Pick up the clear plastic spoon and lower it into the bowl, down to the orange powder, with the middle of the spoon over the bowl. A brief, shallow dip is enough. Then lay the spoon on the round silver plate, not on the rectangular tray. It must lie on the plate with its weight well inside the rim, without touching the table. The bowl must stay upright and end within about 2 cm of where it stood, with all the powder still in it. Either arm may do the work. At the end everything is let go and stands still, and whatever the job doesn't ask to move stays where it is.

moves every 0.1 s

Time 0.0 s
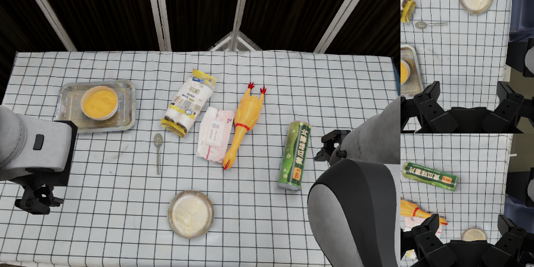C569 R562631274499600499497499400085e560546156 L437633276503600498500498400085e436546159

L509507507500492500495
L518513515500485500495
L524519520500483501492
L522518521500482501500
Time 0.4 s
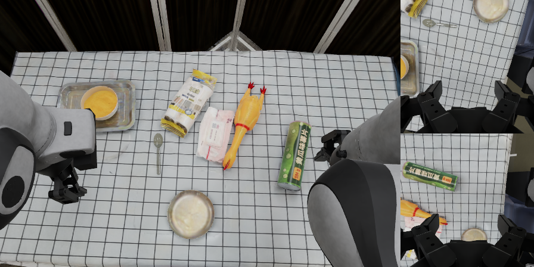C569 R562631274499600499497499400085e560546156 L444638281502600499521498402077e438543166

L520517519500482500493
L520518519500482500500
L520521518500481500492
L520520518500481500500
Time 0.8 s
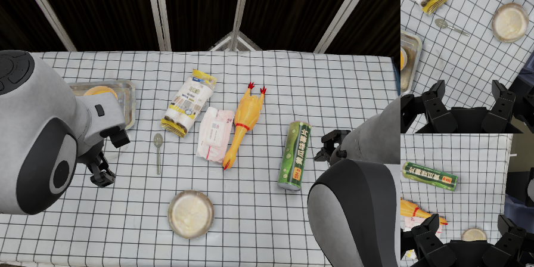C569 R562631274499600499497499400085e560546156 L453646288502600499547498412069e441540177

L520521517500482500493
L519522518500482501500
L518524517500482501492
L517524516500482500500
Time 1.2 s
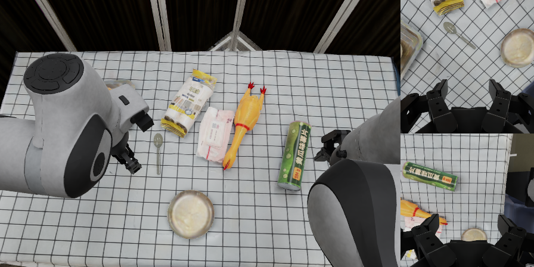C569 R562631274499600499497499400085e560546156 L460656294502600500569499428060e443539190

L515525515500482500493
L515526515500482501500
L515528514500482501492
L514528514500482501500
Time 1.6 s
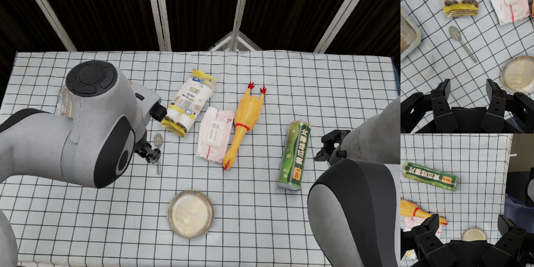C569 R562631274499600499497499400085e560546156 L467667300502600500586499449052e443539203

L511529512500482500492
L510529511500482501500
L509531509500482501493
L508531508500482501500
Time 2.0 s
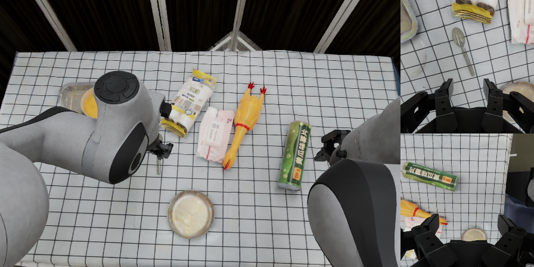C569 R562631274499600499497499400085e560546156 L471679303501600500597499474044e442542217

L506529507500484500492
L504525505500486500500
L503519505501489501500
L502510503501494501500
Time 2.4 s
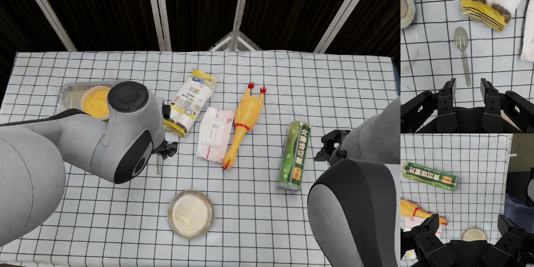C569 R562631274499600499497499400085e560546156 L472689304500600500600500492038e441546227

L501509502500495500500
L499509501500494500500
L500512502500495500500
L502510502500496500500
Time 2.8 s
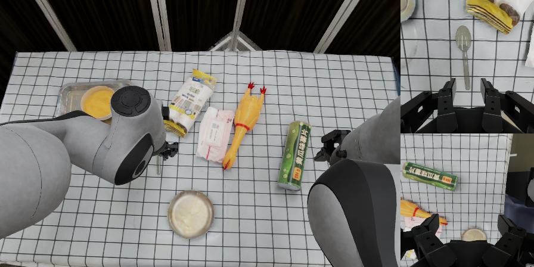C569 R562631274499600499497499400085e560546156 L472692305500600500600500500038e441547230

L501507502500496500500
L500507502500496500500
L500508501500496500500
L501507501500496500500
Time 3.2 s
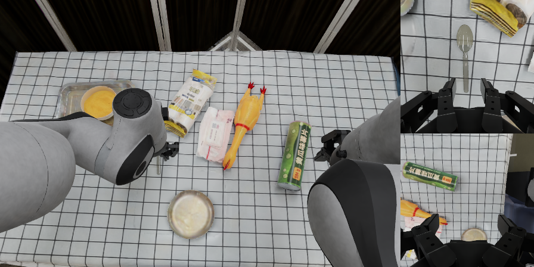C569 R562631274499600499497499400085e560546156 L472695305501600500600499505038e441548233

L500504502
L500501502
hold
hold
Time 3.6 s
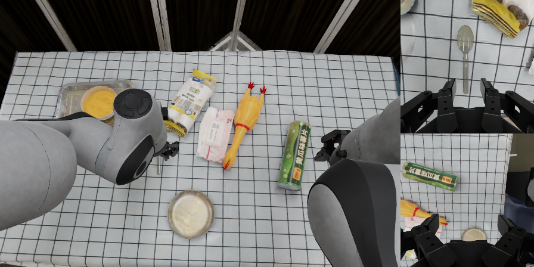C569 R562631274499600499497499400085e560546156 L472696305501600500600499507038e441549234

hold
L498512499
L496523498
L497527498
L499521500
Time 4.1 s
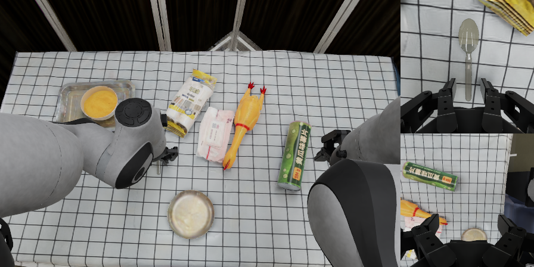C569 R562631274499600499497499400085e560546156 L471704304501600500600499507038e442552239

L501508502501500501462
L501502502501500501462
L500499501500500500465
L500500500500500500474
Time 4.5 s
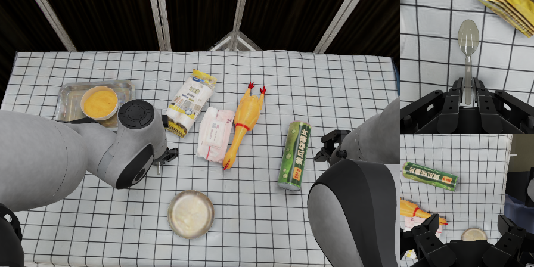C569 R562631274499600499497499400085e560546156 L471705304500600500600500507012e442553241

L500500500500500499484
L503500500500500499491
L500500499500500500491
L499500499500500500491
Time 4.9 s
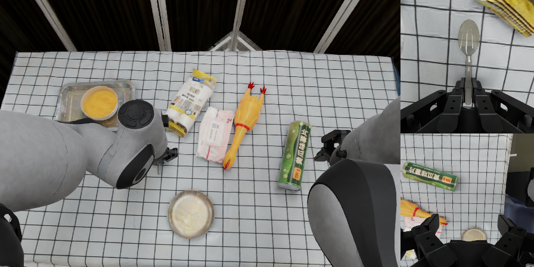C569 R562631274499600499497499400085e560546156 L471705304500600500600500507009e442553240

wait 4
L499492500
L499483500
L499472502
L498468503
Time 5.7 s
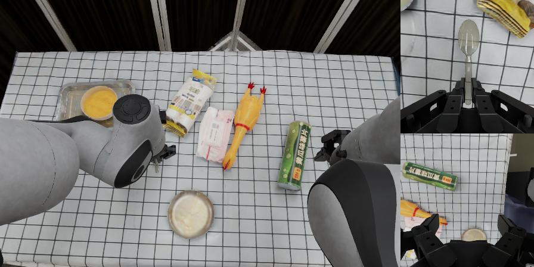C569 R562631274499600499497499400085e560546156 L470698305500600501600500507009e442550235

L496469504
L494471506
L497483503
L501495502
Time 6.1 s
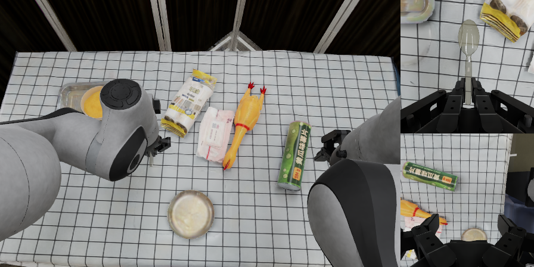C569 R562631274499600499497499400085e560546156 L468689306500600500600500507009e441546227

L503502500
L502500502
L501498502
L501498502
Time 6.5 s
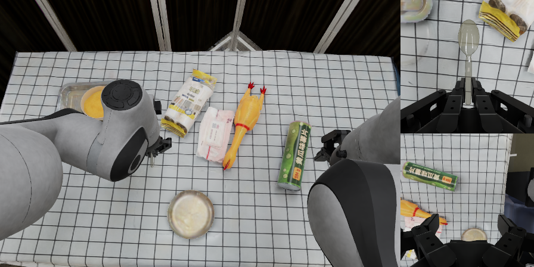C569 R562631274499600499497499400085e560546156 L469689306500600500600500507009e441546228

hold
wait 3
L494490505495498499491
L488480510491496498491
L482474516489495497491
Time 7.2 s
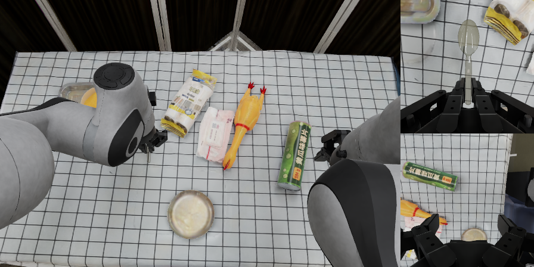C569 R562631274499600499497499400085e560546156 L465684309502600492599499511009e440546228

L481477516489495497491
L481483515488496497491
L479484518489496497491
L478486519489495497491
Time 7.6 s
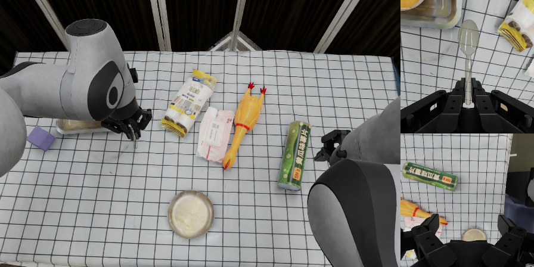C569 R562631274499600499497499400085e560546156 L457676315507597477598497519009e436548232

L478488519489495497491
L477491520488495497491
L476492521489495497491
L475495521489495497491
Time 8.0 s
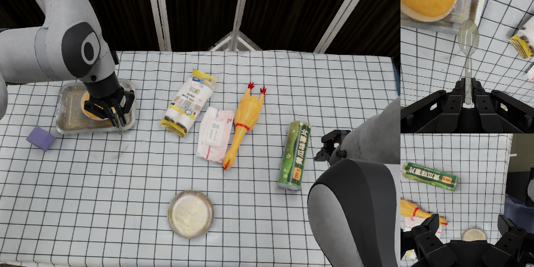C569 R562631274499600499497499400085e560546156 L447672323513592463596497527009e431555242

L475497521489495497491
L475501522489495497491
L475504522489495497491
L477508521489495497491
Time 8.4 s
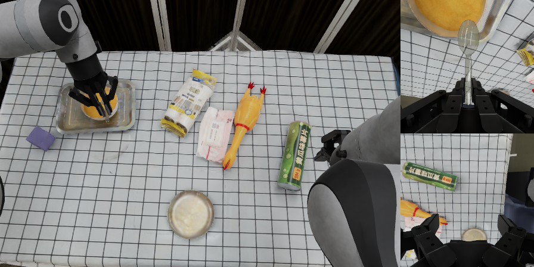C569 R562631274499600499497499400085e560546156 L437672331520584450594498535009e426566254

L478511520489495497491
L487509513493497498491
L491510509495498499491
L493511507496498499491
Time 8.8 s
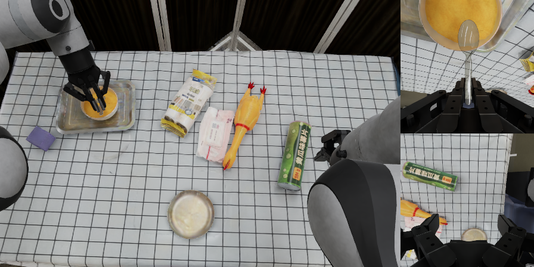C569 R562631274499600499497499400085e560546156 L432676335525578443592499539009e423579263

L491515508495498499491
L492514507497498499491
L497508504
L498506502
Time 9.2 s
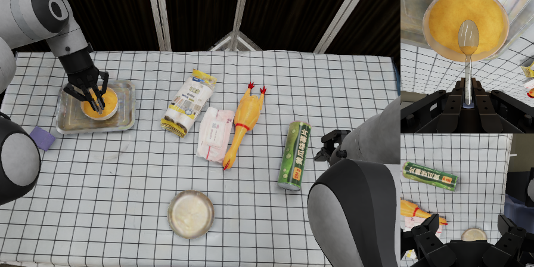C569 R562631274499600499497499400085e560546156 L430681337527576440591499541009e422587267

L498509501
L498511501
L498509502
L497508502
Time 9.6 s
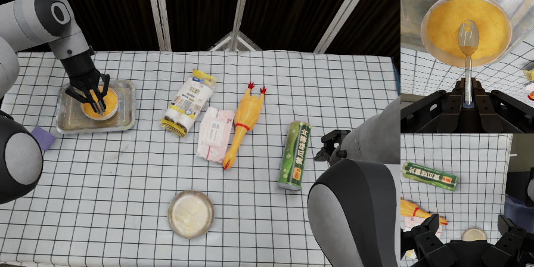C569 R562631274499600499497499400085e560546156 L429684337527575440591499541009e422588268

L497509502
L498507501
L499504501
L498503501
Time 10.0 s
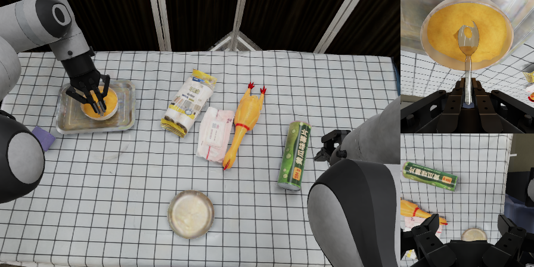C569 R562631274499600499497499400085e560546156 L429685338527575440591499541009e421589268

L498503501
L498503501
L498503501
L499503500
L499502500
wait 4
L503490497
L506480494
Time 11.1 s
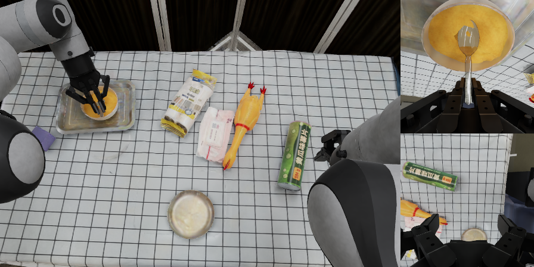C569 R562631274499600499497499400085e560546156 L429684337527576440591500541009e422587267

L513474486501500501491
L519476480503500501491
L523484474504500502491
L523488473505499502491
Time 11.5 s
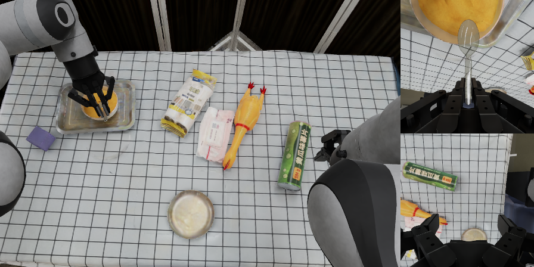C569 R562631274499600499497499400085e560546156 L436676330524579444592500540009e425573259

L523490474505499502491
L523492474505499502491
L524494473505500502491
L524495473505500502491
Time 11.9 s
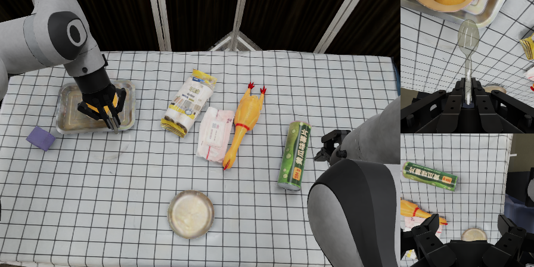C569 R562631274499600499497499400085e560546156 L446674320522584450592500540009e430560248

L524496473505499502491
L523497474505499502491
L523499474506499502491
L524499473505500502491
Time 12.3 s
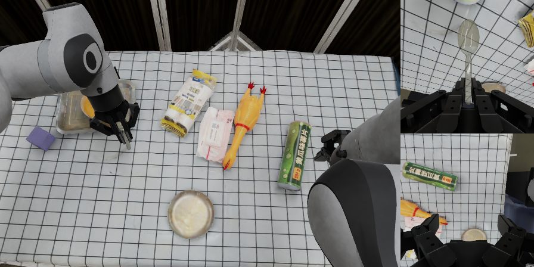C569 R562631274499600499497499400085e560546156 L455673309519588456592500540009e434551237

L524500473505500502491
L524500474505499502491
L523501475506499502491
L523502473505499502491
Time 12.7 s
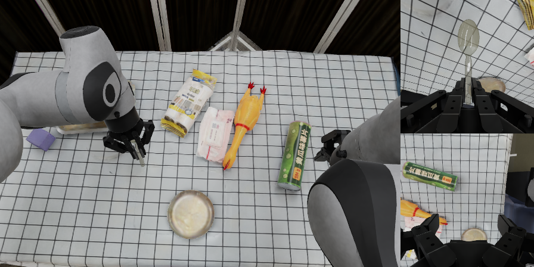C569 R562631274499600499497499400085e560546156 L464674299516592463592500540009e438545227

L523503474505499503491
L523504474505499502491
L523504475505500502491
L523505474505500502491
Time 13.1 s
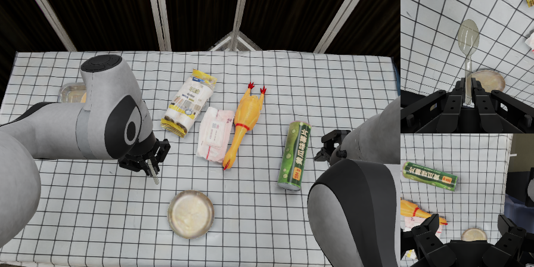C569 R562631274499600499497499400085e560546156 L474676289513594470592500540009e442542217

L523506475505499503491
L523507475505499502491
L522508475505499502491
L522509476505499502491
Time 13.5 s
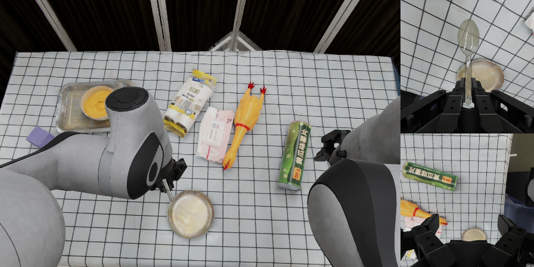C569 R562631274499600499497499400085e560546156 L483680279510597477592500540009e445541211

L521510475505499502491
L521511476505499502491
L520514477506500502491
L520515478506500503491
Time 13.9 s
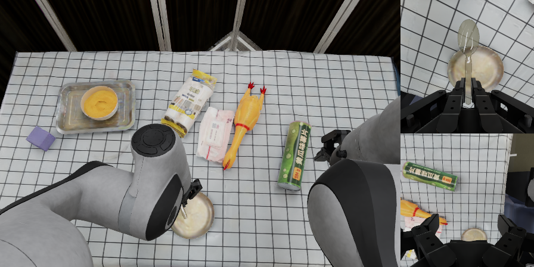C569 R562631274499600499497499400085e560546156 L491685269507599485592500540009e447540207

L519518479505499503491
L517520481504499502491
L510514490
L507513493502500501491
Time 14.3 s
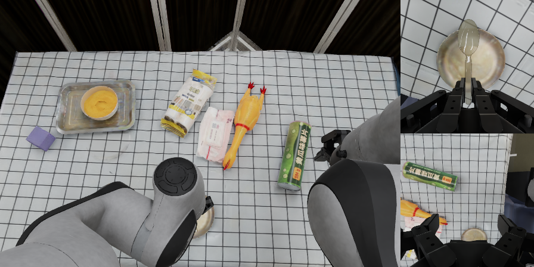C569 R562631274499600499497499400085e560546156 L497692262505599490592499540009e450541211

L506513494
L508516491
L505512494501499500491
L502508499
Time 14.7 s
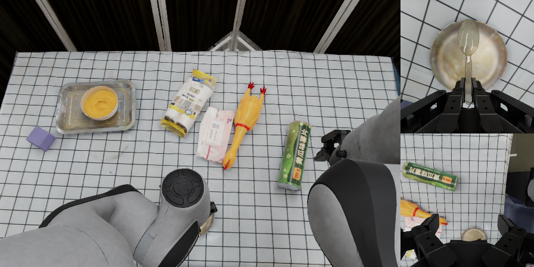C569 R562631274499600499497499400085e560546156 L499697260504600492592499540009e452543217

L502508498
L501509498
L501507500
L501506500
